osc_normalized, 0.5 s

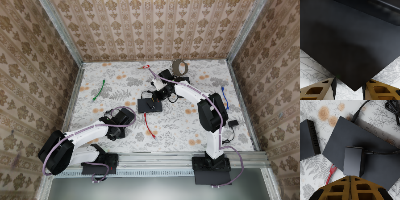R 353 9 102, 7 55 -83, 60 -69 -41, 0. L 145 221 18, 14 4 -99, 19 -98 -1, 31. Camera -161 -9 975, 50 5 -86, 4 -100 -3

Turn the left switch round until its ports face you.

[0.000, 0.000, 0.000, 0.000, 0.000, 0.000, 1.00, 0.245, 0.218, 0.047, 0.038, -0.075, -0.346, 0.35]
